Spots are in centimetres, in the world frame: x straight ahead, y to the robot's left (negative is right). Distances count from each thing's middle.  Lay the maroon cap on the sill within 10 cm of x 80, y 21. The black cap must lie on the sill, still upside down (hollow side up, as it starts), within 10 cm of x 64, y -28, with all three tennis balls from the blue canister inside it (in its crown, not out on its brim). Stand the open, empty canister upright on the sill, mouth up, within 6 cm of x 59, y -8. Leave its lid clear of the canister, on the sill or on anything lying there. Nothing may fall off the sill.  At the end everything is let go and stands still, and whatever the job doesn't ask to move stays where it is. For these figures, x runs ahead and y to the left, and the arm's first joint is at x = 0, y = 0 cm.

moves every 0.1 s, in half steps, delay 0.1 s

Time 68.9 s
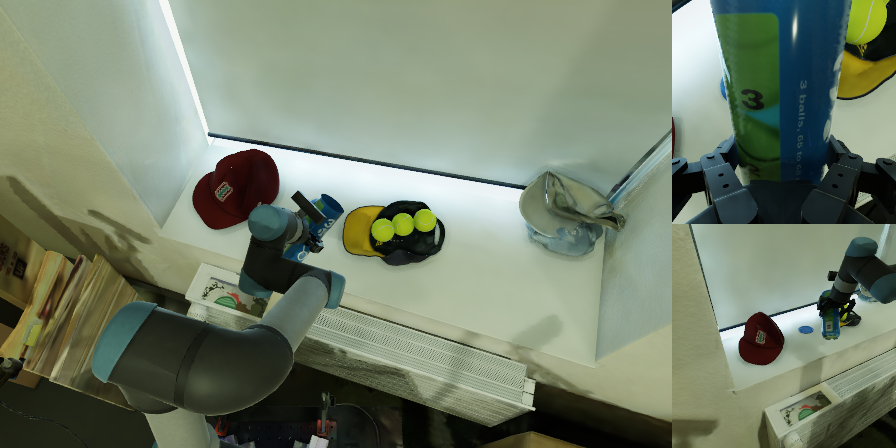C562 R477793398525589538568512428070

R487508507533492463490
R492508506528494468490
R493510504530492465490
R494510503533492463490
R499512501537492458490
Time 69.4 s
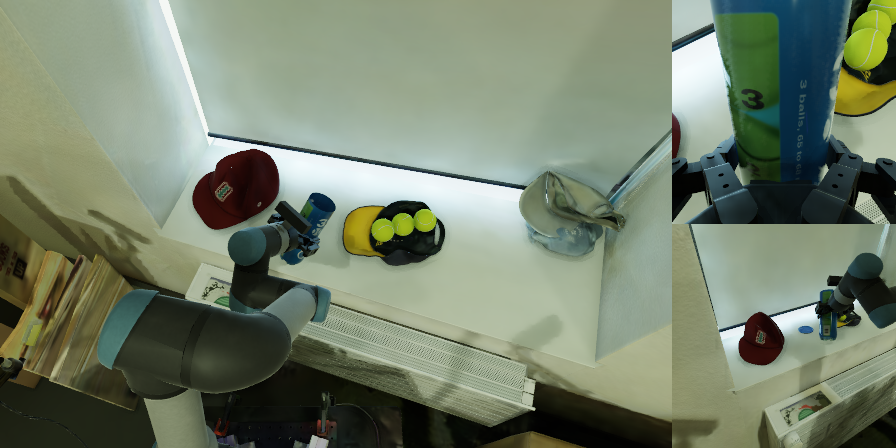C562 R476794399538576553573511432070

R500512500539492457490
R501512499532492464490
R501512499529494467490
R500512497526494467490
R501512499525494468490
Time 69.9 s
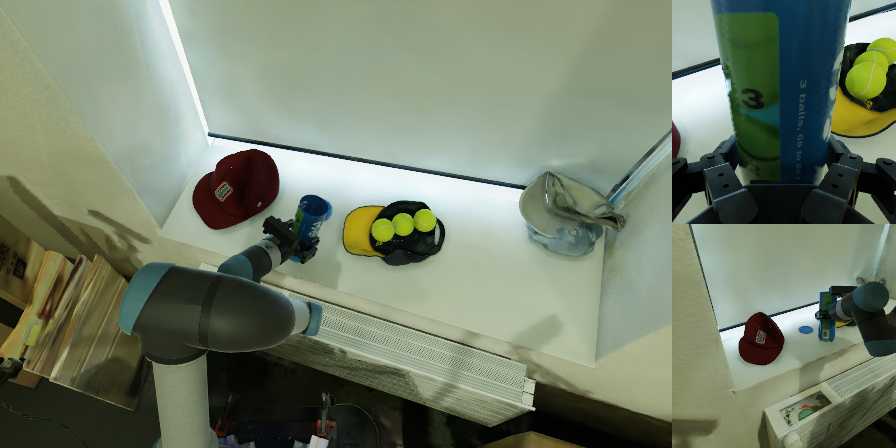C562 R476795400549554568578507438070

R501512499518496476490
R501510499519496477490
R501510499521496476490
R503510500522494474490
R501508501519496477490
